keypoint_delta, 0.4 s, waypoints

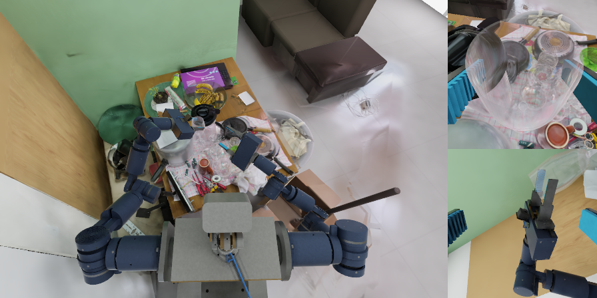R 21 901 575, -76 0 65, -34 85 -40, 92. L -112 952 681, 68 59 43, 55 -1 -84, 63. Camera 1288, 1 87 49, 100 -2 0

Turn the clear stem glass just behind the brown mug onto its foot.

R510510495470479464529519535 L500558500477502534521500466
